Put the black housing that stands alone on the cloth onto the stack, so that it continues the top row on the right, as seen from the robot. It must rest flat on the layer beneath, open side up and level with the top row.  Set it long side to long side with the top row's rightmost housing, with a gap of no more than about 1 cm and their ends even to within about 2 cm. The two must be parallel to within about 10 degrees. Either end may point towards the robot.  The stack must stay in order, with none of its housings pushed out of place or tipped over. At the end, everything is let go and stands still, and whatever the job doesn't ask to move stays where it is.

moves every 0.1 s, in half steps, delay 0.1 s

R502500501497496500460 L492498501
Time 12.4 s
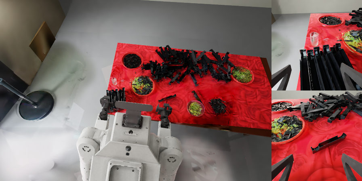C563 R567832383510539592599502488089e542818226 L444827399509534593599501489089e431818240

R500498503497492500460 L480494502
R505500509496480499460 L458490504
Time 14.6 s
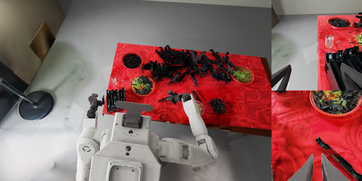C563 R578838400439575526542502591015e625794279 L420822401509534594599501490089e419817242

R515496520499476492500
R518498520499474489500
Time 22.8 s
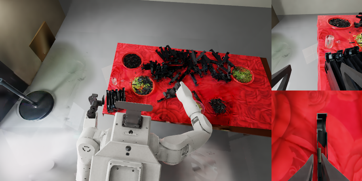C563 R581860410462591485463500593014e621786315 L420822401509534594599501490089e419817242

R502494507
R502496504
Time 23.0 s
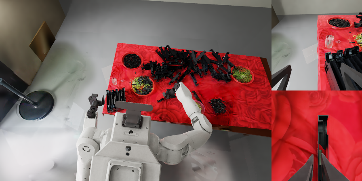C563 R580859411462591485462500593014e621785315 L420822401509534594599501490089e419817242

hold
hold
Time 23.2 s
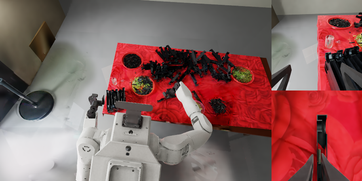C563 R580859411462591485463499593014e621785315 L420822401509534594599501490089e419817242

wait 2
R499512502500498500500
R497522503
R497518503
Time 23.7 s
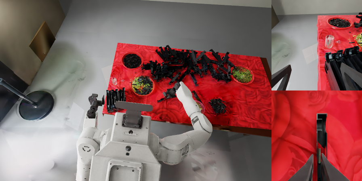C563 R582861411462592486463499593014e621785315 L420822401509534594599501490089e419817242

R493518499
R493516499
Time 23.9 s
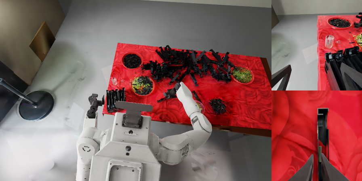C563 R582862411462592486463499593014e620786315 L420822401509534594599501490089e419817242

R493518499
R494518498
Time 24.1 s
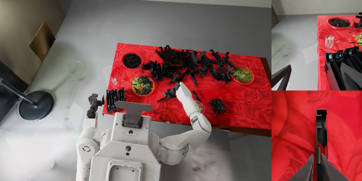C563 R582863412462591486463499593014e620786316 L420822401509534594599501490089e419817242

R494514498
R494514498
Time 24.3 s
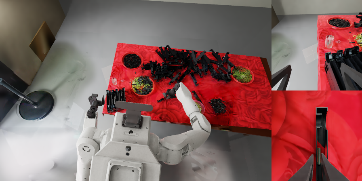C563 R582864412462592486463499593014e619786316 L420822401509534594599501490089e419817242

R496516499
R494514498
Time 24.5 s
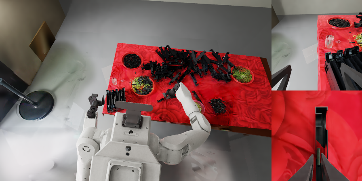C563 R582865412462592486463499593014e619787316 L420822401509534594599501490089e419817242

R493508496
R494504498
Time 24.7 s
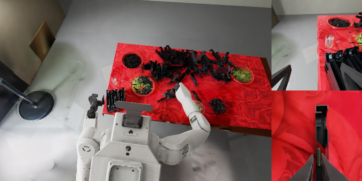C563 R582866412462592486463499593014e619787316 L420822401509534594599501490089e419817242

R496504499
R496502499
R496502499
R496502499
R497502497
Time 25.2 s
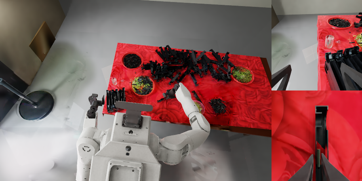C563 R582866412462591486463499593014e618787316 L420822401509534594599501490089e419817242

hold
hold
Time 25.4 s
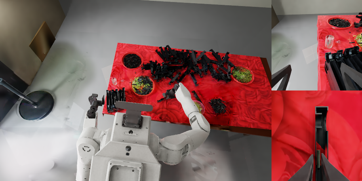C563 R581866412462591486462499593014e618787316 L420822401509534594599501490089e419817242

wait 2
R500500500500500500495
R500500500500500500495
R500500500500500500493
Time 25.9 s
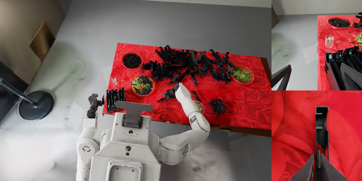C563 R581866412462591486462499593012e618787316 L420822401509534594599501490089e419817242

R500500500500500500495
R500500500500500500495
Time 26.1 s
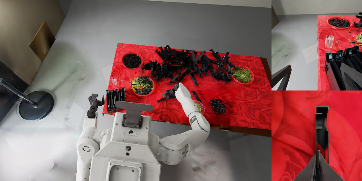C563 R581866412462591486462499593004e618787316 L420822401509534594599501490089e419817242

hold
hold
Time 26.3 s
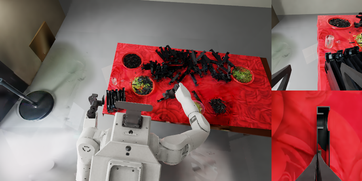C563 R581866412462591486462499593002e618787316 L420822401509534594599501490089e419817242

hold
R500490500500500500505
R500478500
R494456501
R493440499
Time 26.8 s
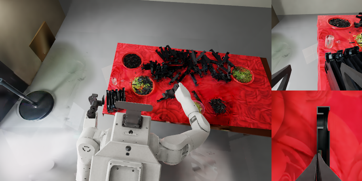C563 R580865411462591485461499592002e619787316 L420822401509534594599501490089e419817242

R490438502
R486442504
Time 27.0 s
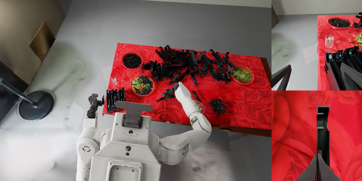C563 R579860410462591485461500592002e620786315 L420822401509534594599501490089e419817242

R489464504
R497484503
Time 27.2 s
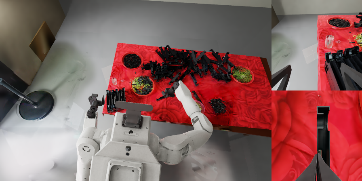C563 R576854411462591485461499592002e621784315 L420822401509534594599501490089e419817242

R502494501
R504496501
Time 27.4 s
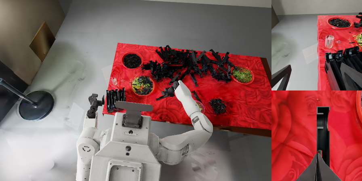C563 R576854411462591485461499592002e622784315 L420822401509534594599501490089e419817242

R504496501
R504498501
R504498501
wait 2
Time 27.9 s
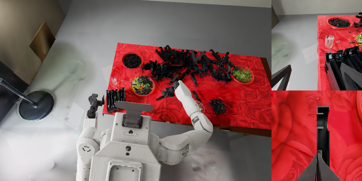C563 R576854411462591485461499592002e622784315 L420822401509534594599501490089e419817242

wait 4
R488492498500494500500
R478484498500488500500
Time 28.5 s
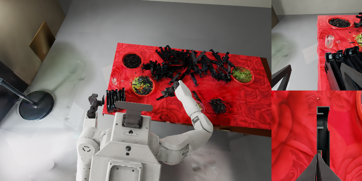C563 R577853411462591485461499592002e622784315 L420822401509534594599501490089e419817242

R450472498500476500500
R424460498500466500500
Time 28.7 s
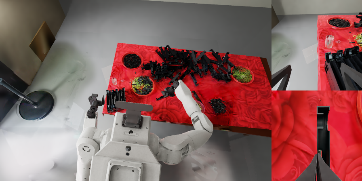C563 R575851410464592481456501590002e621783317 L420822401509534594599501490089e419817242

R403458498502460501500e479488548
R393460501503458503500e477484553
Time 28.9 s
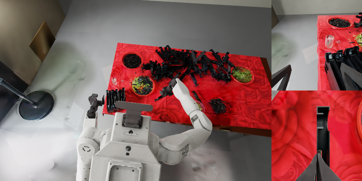C563 R566847409467591476444501583002e620782321 L420822401509534594599501490089e419817242

R401460501503458503500
R404458504503460503500
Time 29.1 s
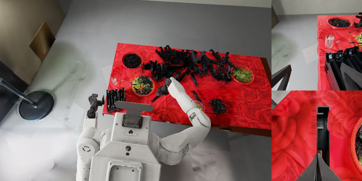C563 R559845408470591473435501576002e618782324 L420822401509534594599501490089e419817242

R398466499502460501500
R393474495502458501500e462476565
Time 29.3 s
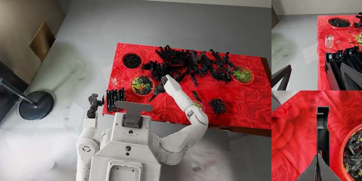C563 R551841409474592469425501567002e614781329 L420822401509534594599501490089e419817242

R390478495500458503500e463466570
R393468501503456503500e455466574
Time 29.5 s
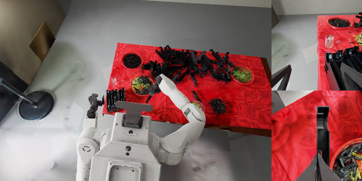C563 R538841405480591463415502552002e609779336 L420822401509534594599501490089e419817242

R395460512506458502500
R391466507503458503500
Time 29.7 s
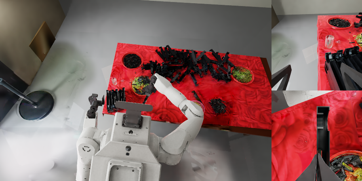C563 R529836407485592463408501540002e605777343 L420822401509534594599501490089e419817242

R390478495502458501500e434474568
R391490488499458502500e431466568
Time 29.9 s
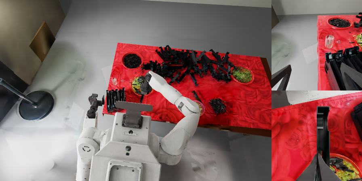C563 R519834406490591461403500526002e598775349 L420822401509534594599501490089e419817242

R391486494502458501500
R388474507505460504500
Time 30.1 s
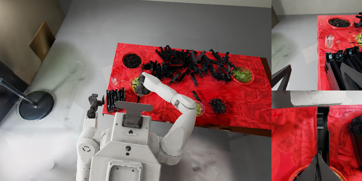C563 R512835404495591458401501515002e593773353 L420822401509534594599501490089e419817242

R376486500503464503500e407468560
R370502489500470500500e398466559
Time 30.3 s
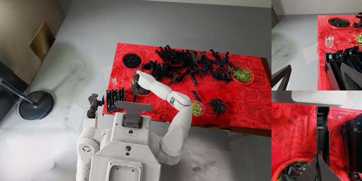C563 R502832405499591460400500502002e585771358 L420822401509534594599501490089e419817242

R381506491500484500500
R389500500503494503500
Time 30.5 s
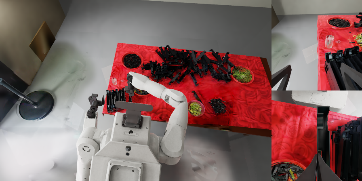C563 R490834403504591459400501493002e576769363 L420822401509534594599501490089e419817242

R417518494e434478526
R439528492e447474524
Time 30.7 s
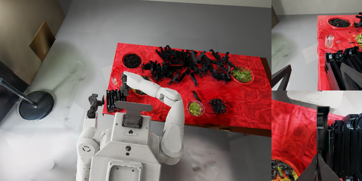C563 R479834403503591460400499491002e568768366 L420822401509534594599501490089e419817242

R469518500
R475506505
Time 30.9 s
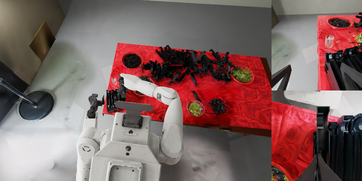C563 R475837401504591459400500491002e563766368 L420822401509534594599501490089e419817242

R486504501
R493504499e493492505
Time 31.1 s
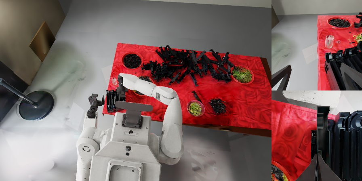C563 R474837403504592460400500491002e562766368 L420822401509534594599501490089e419817242

R496504499e496490505
R496500499
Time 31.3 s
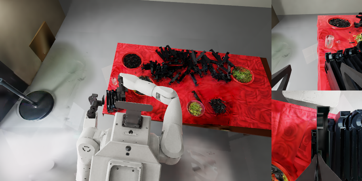C563 R474838402504592460400501491002e562765368 L420822401509534594599501490089e419817242

R493498499
R494500498
